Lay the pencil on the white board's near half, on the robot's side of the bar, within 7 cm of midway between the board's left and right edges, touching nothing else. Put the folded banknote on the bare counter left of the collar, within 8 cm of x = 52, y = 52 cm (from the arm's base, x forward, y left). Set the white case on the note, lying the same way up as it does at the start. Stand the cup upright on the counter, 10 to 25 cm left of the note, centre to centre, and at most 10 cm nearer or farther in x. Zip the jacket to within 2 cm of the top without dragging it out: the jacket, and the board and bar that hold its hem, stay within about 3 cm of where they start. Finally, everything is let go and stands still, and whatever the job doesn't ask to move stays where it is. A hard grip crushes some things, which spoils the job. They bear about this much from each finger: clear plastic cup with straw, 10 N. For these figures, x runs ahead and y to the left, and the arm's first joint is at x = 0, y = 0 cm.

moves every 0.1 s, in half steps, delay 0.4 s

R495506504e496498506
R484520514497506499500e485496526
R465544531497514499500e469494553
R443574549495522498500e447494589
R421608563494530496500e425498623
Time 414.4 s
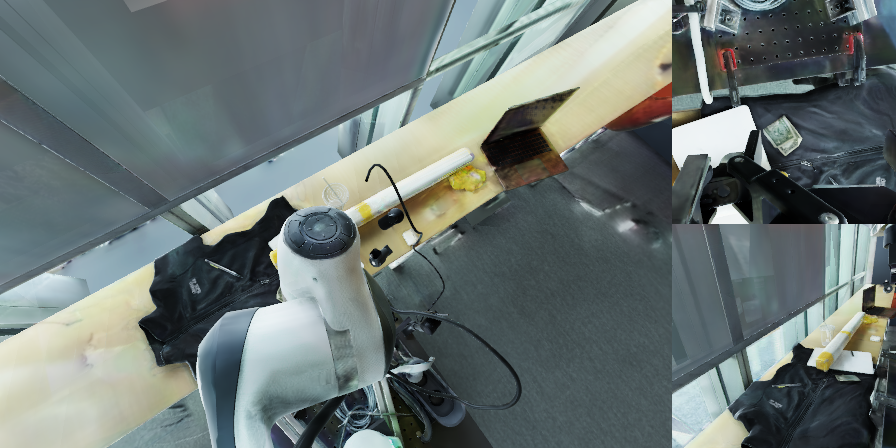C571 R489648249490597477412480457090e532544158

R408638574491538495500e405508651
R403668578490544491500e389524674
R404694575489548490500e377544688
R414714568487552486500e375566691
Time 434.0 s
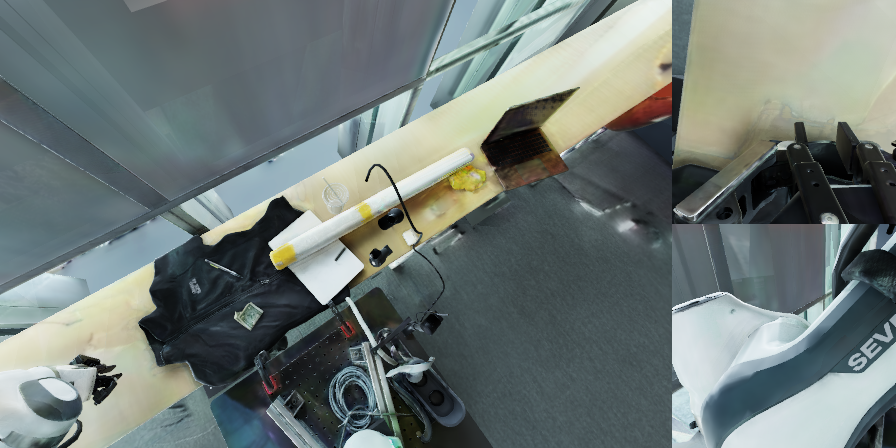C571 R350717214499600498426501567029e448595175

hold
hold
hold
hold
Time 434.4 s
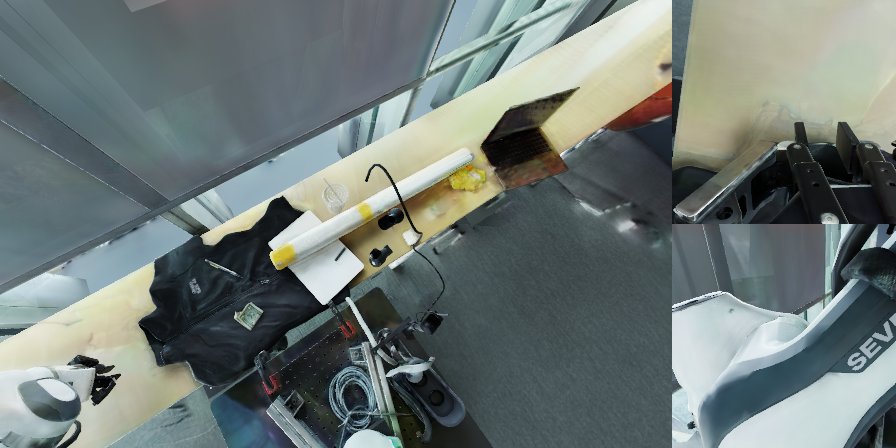C571 R350717214499600498426500567029e448595175

R519502509498490501540
R536502517497478499540
R562506527497464497540
R584506533495456498540
R573498522495466498536
R582492518495462498527
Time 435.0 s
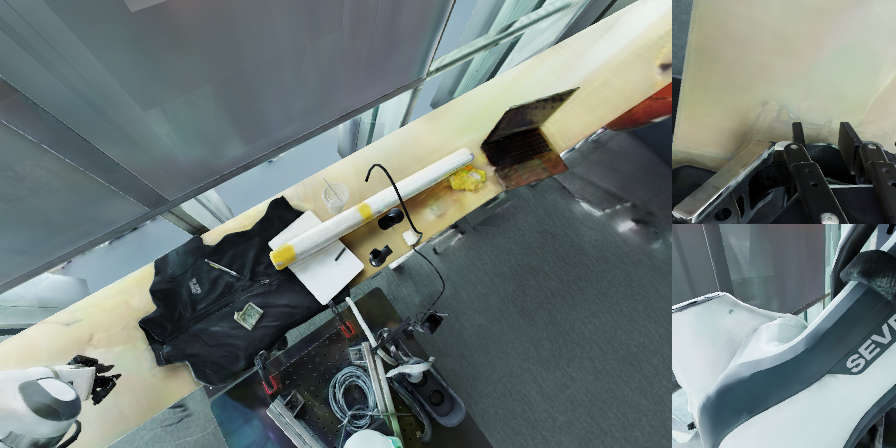C571 R350718215499600498424500565036e448595176

R591486517495456498518
R576484508497464499509
R585486515498460496500
R593486518498454496500
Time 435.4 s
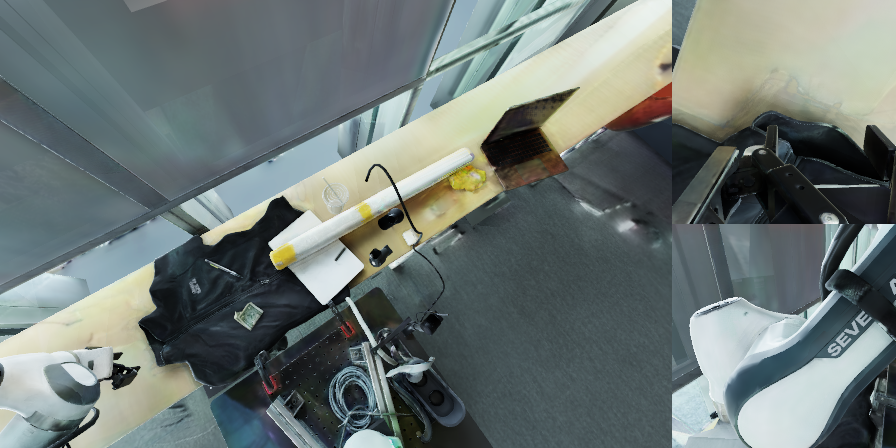C571 R357721221501600496413503550072e449594179

R579488511499464498500
R586488517499460498500
R594488520498454496500
R579486511498464496500
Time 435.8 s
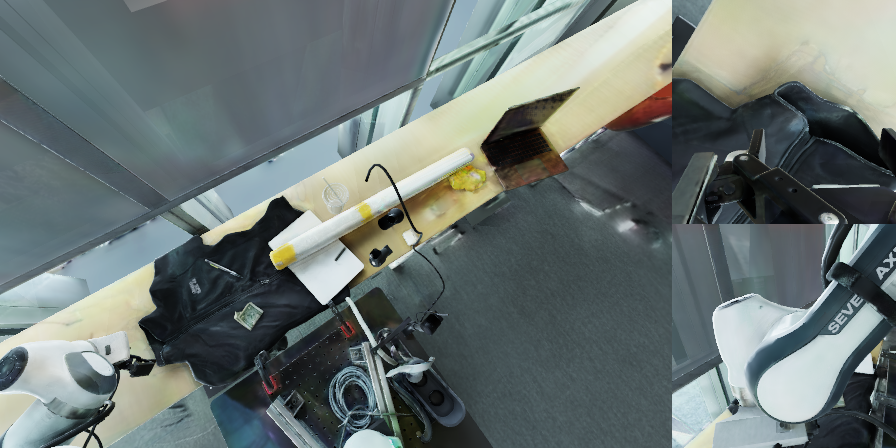C571 R366721224503600494406505532085e452590182

R585488515498460496500
R591488519499454498500
R577488512499462498500
R585488515499460498500
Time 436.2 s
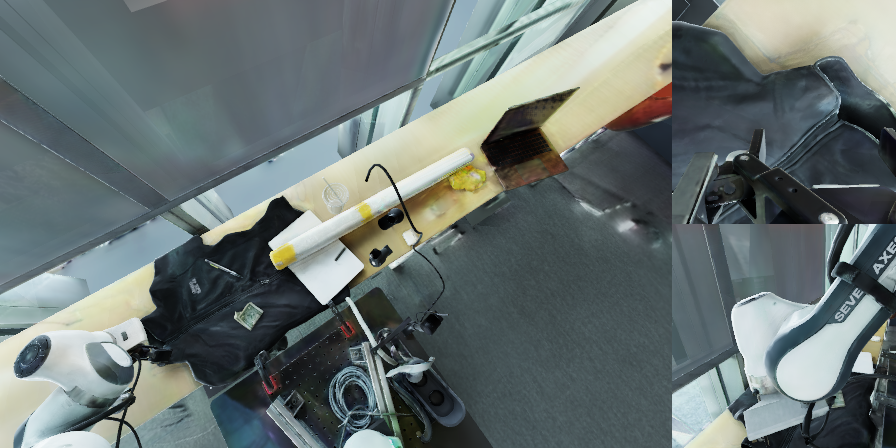C571 R377723229506600492401506511085e455585186

R591488519499454498500
R575486511499462498500
R583486514499460498500
R589488518498454496500
